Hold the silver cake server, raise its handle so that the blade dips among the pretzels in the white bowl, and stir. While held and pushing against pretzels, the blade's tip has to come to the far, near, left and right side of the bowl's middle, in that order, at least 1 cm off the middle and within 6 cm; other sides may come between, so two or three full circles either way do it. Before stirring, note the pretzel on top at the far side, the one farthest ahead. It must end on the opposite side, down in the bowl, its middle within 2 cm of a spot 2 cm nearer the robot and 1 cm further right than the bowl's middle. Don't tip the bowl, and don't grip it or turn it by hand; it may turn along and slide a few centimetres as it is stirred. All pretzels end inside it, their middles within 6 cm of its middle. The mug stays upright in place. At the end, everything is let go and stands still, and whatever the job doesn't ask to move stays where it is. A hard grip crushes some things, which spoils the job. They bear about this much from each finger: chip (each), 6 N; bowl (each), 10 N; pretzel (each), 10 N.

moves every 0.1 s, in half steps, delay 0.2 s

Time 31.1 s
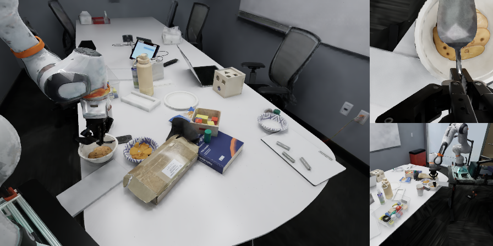C537 R422636387480598503541506591008e406480324

R498554518513480522493
R496550511509484516493
R498546506507486511493
R500540500506490508493
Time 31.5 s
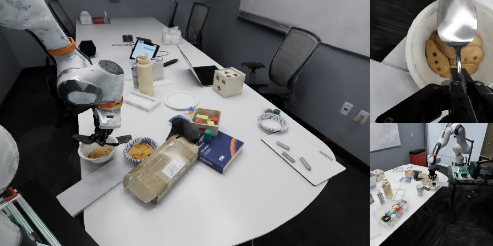C537 R421641391465593509533504594008e412483331

R503534497504492506493
R506532496504492506493
R506530494504494506493
R506530494504494506493
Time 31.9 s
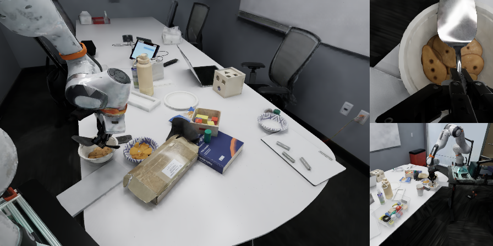C537 R420645393460591509529503596008e413487335

R509526493503494503493
R510522491
R510516489
R509512486
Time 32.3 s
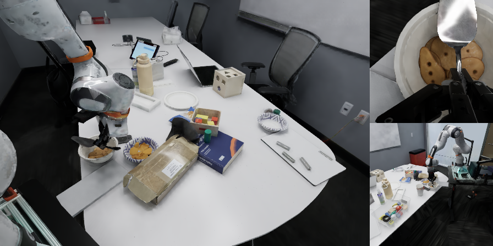C537 R419648394457590510527503596008e414489337

R509510486
R510510484
R510510484
R509508486
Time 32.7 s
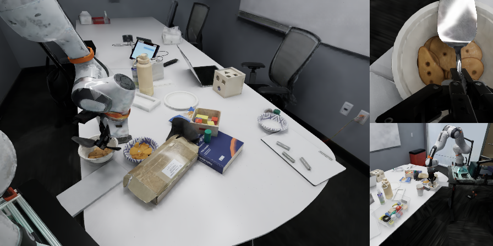C537 R419648394456590510527502596008e414490338

R508504488
R507504487
R507504487499500497528
R507504487499500497528
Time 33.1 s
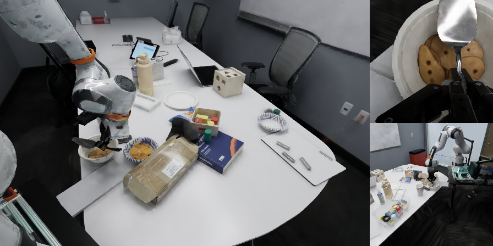C537 R420649393456589510526502597008e414490338

R507504487497502497526
R505500498499502497517
R500496506501500498507
R499494510
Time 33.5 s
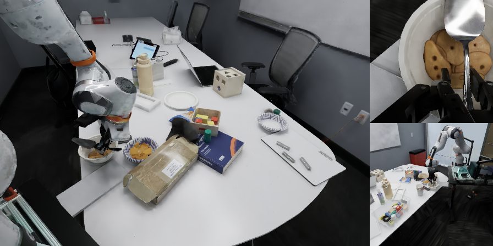C537 R421650391457590509526503596036e414490339

R499494510
R499494510
R497496508
R498496506
hold
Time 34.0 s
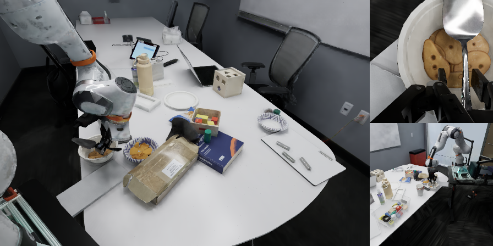C537 R421650392457590510526502597036e414490339

hold
R508466496
R515436495
R520394490497502501526
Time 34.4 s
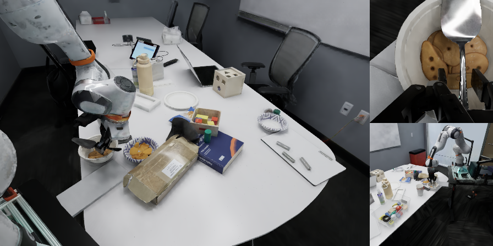C537 R421649392458590510526502597036e414489337

R521364482499502504526
R515352476498502506540
R509352469499502508540
R497396467499500508531
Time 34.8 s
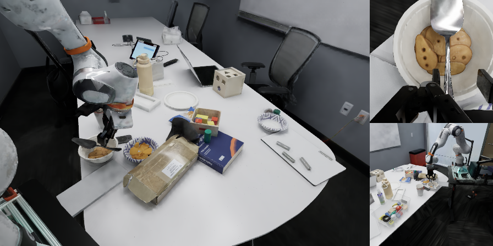C537 R427635394461591510526501597058e416482329

R488438468497500509521
R485474469495500507512
R486496474494498506500
R490504480494498504500
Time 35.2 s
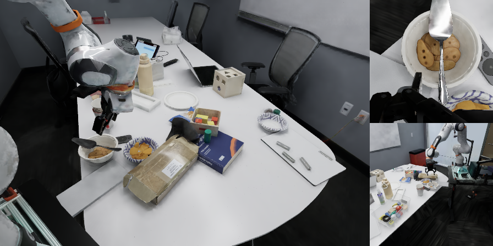C537 R428621393459590513527499596089e419474318

R493504483494498504500
R496502488
R498500495
R501498498
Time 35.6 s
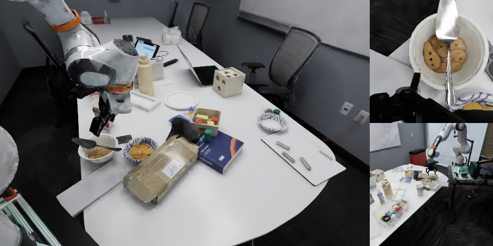C537 R427622391458590510526501596089e419473317

hold
hold
hold
hold
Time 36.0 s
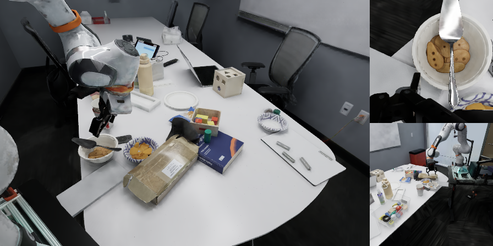C537 R427622390457590510526502596089e419473317

hold
hold
hold
hold
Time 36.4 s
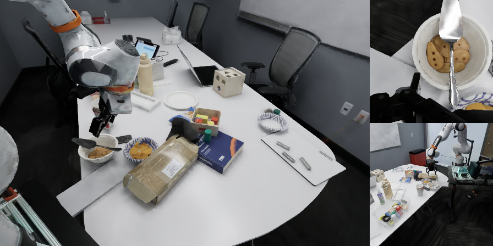C537 R427622390457590510526502596089e419473317

hold
hold
hold
hold
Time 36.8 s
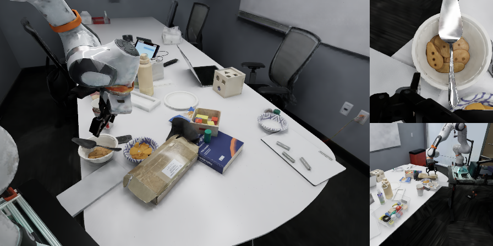C537 R427622390457590510526502596089e419473317

hold
hold
hold
hold
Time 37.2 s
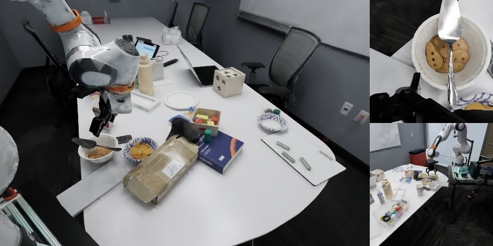C537 R427622390457590510526502596089e419473317

done
